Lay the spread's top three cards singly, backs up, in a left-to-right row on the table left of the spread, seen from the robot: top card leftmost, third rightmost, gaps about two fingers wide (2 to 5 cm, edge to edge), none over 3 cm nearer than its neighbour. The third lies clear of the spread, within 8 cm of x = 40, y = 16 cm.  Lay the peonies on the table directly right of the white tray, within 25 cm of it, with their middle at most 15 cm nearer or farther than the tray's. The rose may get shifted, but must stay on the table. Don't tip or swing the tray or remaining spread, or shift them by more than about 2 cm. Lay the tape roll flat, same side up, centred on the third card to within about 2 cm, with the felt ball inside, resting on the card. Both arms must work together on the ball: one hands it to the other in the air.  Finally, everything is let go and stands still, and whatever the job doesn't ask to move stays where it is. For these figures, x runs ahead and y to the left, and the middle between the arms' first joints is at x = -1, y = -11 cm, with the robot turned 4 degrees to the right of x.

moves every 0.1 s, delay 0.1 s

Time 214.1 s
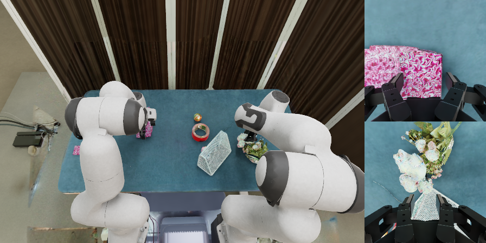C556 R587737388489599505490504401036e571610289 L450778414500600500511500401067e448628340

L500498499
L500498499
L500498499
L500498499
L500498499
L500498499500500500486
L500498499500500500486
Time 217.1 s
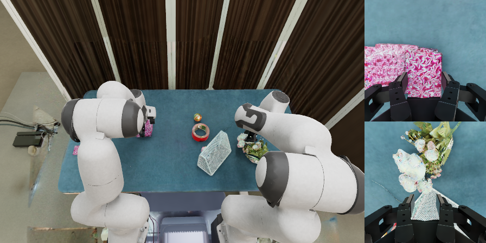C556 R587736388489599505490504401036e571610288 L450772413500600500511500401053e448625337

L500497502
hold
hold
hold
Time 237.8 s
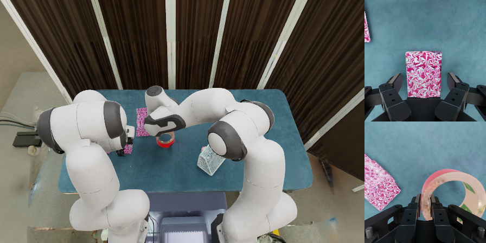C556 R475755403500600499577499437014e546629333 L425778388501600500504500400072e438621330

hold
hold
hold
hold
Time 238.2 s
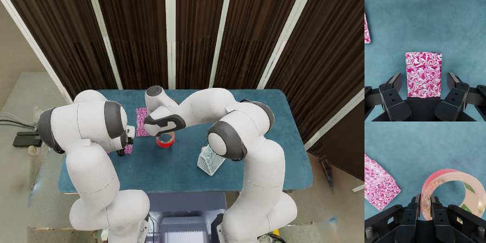C556 R475755403500600499577499437014e546629333 L425778388500600500503500400072e438621330

hold
hold
L500488500
L500477500
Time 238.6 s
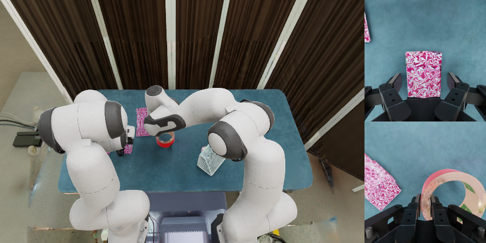C556 R475755403500600499577499437014e546629333 L425778388500600500504500400072e438620328

L492465500500500497500
L485455500500500494500
L484459499501501494500
R494501499501498500490 L476462499501501490500
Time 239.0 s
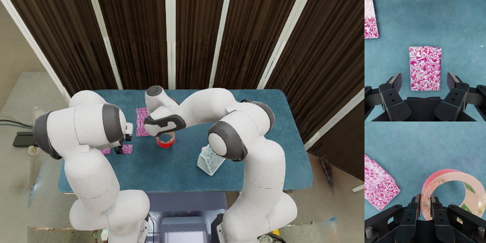C556 R475755403501600499577499437014e546629333 L420768388503600499505499400072e438617322

R487501498501497500490 L473467498501501487500
R481501497500496500490 L468469499501502485500
R483501499500497501490 L475476501502502488500
R474502500500496501490 L474476502502502487500
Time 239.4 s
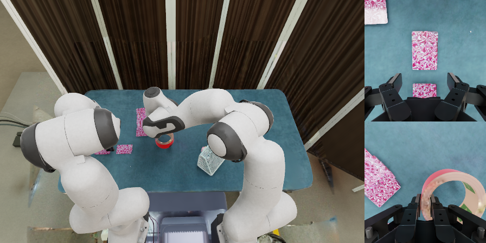C556 R472755400501600500580499440014e545629332 L410760388514599499505499400072e436614315

R466503500500494501490 L474475502502502485500
R457505499499492501490 L469472503502502484500
R462507500499494501490 L475477504503502487500
R458509501498493501490 L473476505503501486500
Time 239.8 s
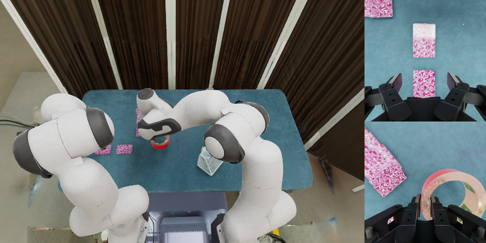C556 R463754398501600501584500445014e542631333 L401753387526597499505498400072e433614314

R456511502498492501490 L473476505503502485500
R450511501498491501490 L469474507503502483500
R458510502498493501490 L474481508503502487500
R455511501498492501490 L473482509503501487500
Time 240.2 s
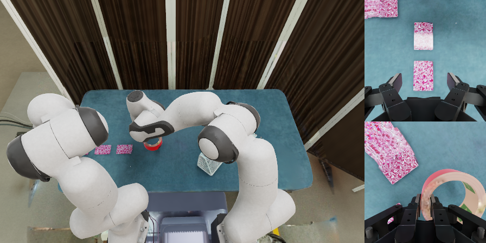C556 R453755395501600502587500451014e537635334 L392746386537593499505497400072e429615314

R453512502498491501490 L474483510503501486500
R448513501498490501490 L472480510504502484500
R444515500498489501490 L474483511504502486500
R442516499497488502490 L479487511504502488500
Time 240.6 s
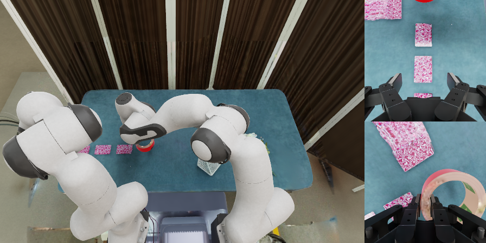C556 R441756393502600502591499459014e530640335 L383740386546589499505496400072e425617316

R442517500497488502490 L486491511504502490500
R442518501497488502490 L494494512504502492500
R444518502498488501490 L499497511505501494500
R448518502498489501490 L502498510505501495500
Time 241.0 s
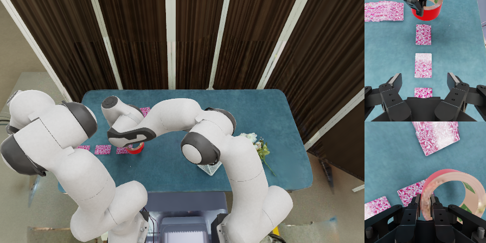C556 R426758390502600502595499469014e523648336 L380739387550587499505496400072e422619318

R454521503498490501490 L503497508505501495500
R462522505497492502490 L503497507505501495500
R472520507497494502490 L503497507505501496500
R481522509497496502490 L501498506504501497500
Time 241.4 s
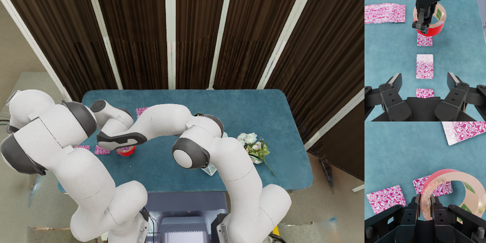C556 R418761388502600502597499475014e518655337 L380739388552586501505498400072e421619319

R486522509498497501490 L501499504503501498500
R489521508 L501499503
R490518507 L501500502
R491517507
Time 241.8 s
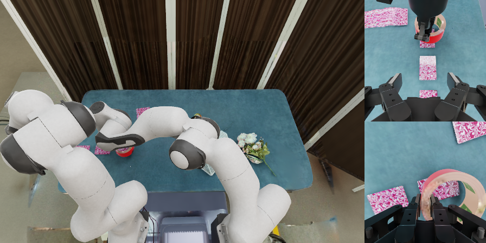C556 R416766388502600501597499476014e515660337 L380738389553585502504501400072e421619319

R492517507
R493517507
R493518507
R493516507
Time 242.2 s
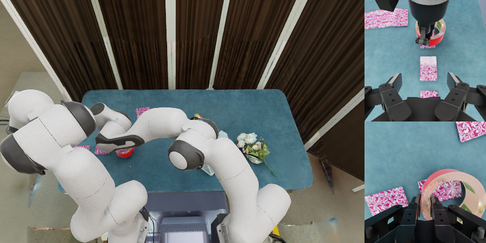C556 R416768388502600501597498476014e515661338 L380739389553584502503501400072e421619319

R492513507
R492511507
R492509507
R492509507
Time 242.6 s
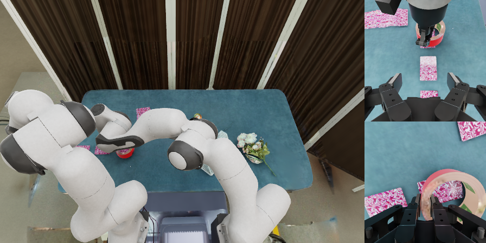C556 R416769388502600501597498476014e514663338 L380739389553584502504501400072e421619319

R493509507
R494508506
R495506505
R495502503
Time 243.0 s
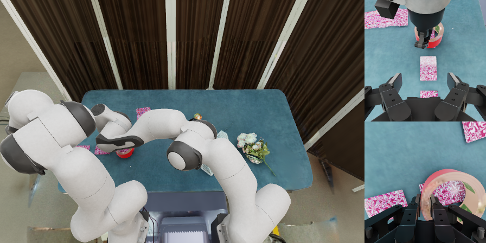C556 R415771390501600500597499478014e514665338 L380739389553584502504501400072e421619319

R497502500
R499502499
R500502498
R501502497
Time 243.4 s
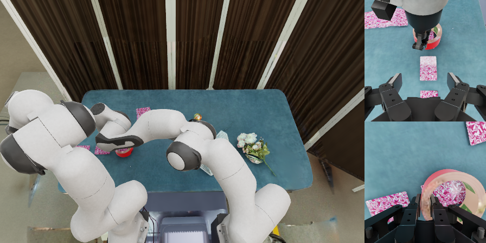C556 R414771391501600501598500478014e513666339 L380739389553584502504501400072e421619319

R501502497
R501502497
R501502497
R501502497
R501502497
R501502497
R501502497499501500531
R501502497499501500531
R501502497499501500531
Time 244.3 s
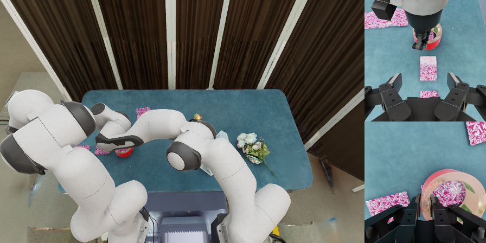C556 R414772390501600500598499478027e513666339 L380739389553584502504501400072e421619319

R501498500500501501522
R500493503501501501513
R499490504501501501505
R499490504
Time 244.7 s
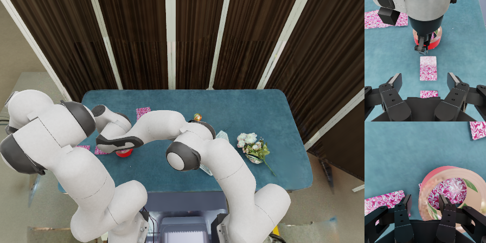C556 R414773389501600499598499478045e513667339 L380739389553584502504501400072e421619319

R500491503
R500494502
R501498501
R501501499
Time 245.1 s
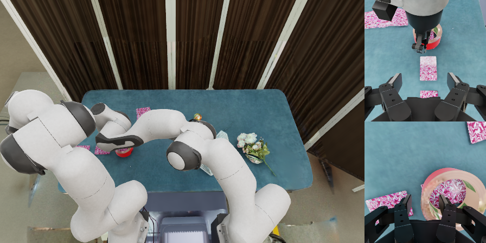C556 R414771390500600500597500477045e513666339 L380739389553584502504500400072e421619319

R502502499
R502503499
R502492499
R501480499
R502465500
R505454500
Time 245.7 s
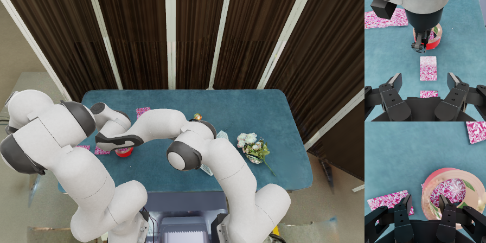C556 R413766391499600501597501477045e515663338 L380739389553584502504500400072e421619319

R521459504
R535469509499497498500
R541482509499496498500
R547492511498495498500
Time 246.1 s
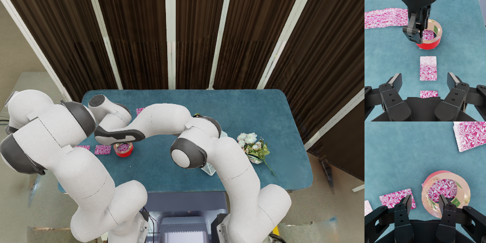C556 R420757395499600501597501476045e519656339 L380739389553584502504500400072e421619319

R548497511499495498500
R547499512499494500500
R534499507500495500500
R534498507500495501500
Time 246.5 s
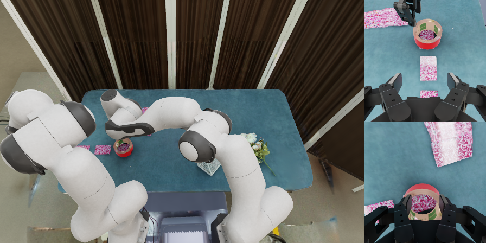C556 R433757400501600500598499478045e526650341 L380739389553585502504500400072e421619319

R536497508500494501500
R541497511500494501500
R532497508500495501500
R534497510500495501500
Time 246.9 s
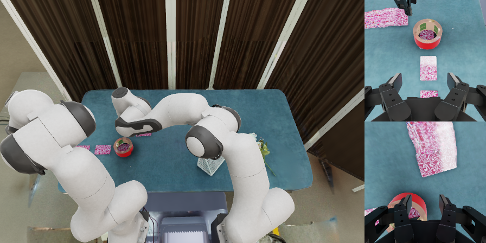C556 R444757404501600500598499481045e532645341 L380739389553585502504501400072e421619319

R535497510500494501500
R539497512500494501500
R531497509500495501500
R532497510500495501500
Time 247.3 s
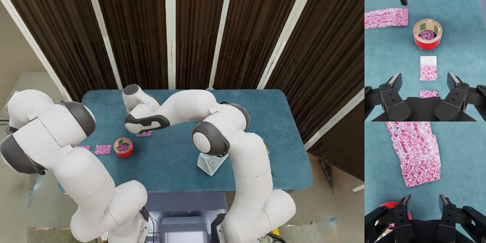C556 R453758408501600500598499483045e537642342 L380739389553585502504501400072e421619319

R534497510500494501500
R538497513500494501500
R530496510500494501500
R531496511500494501500
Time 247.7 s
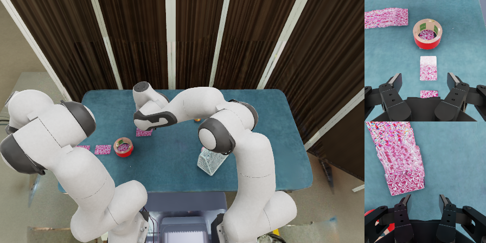C556 R465758413501600500599499486045e542640342 L380739389553585502504500400072e421619319

R533497512500494501500
R537497513500494501500
R529497510500495501500
R531497511500495501500
